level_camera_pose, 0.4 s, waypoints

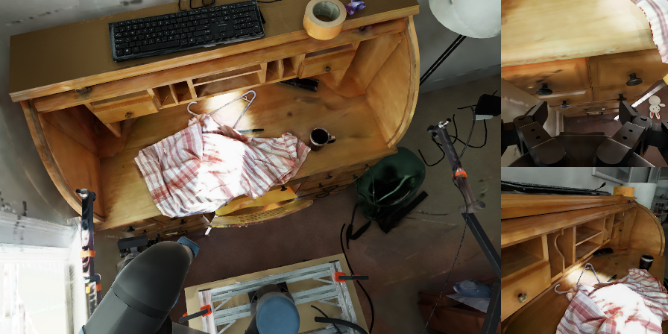R -405 1110 97, -17 81 56, 98 9 17, 84. Camera 1260, 0 94 33, 100 0 0
R399777274483581556598509517084

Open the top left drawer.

R375783272493582557599500512085
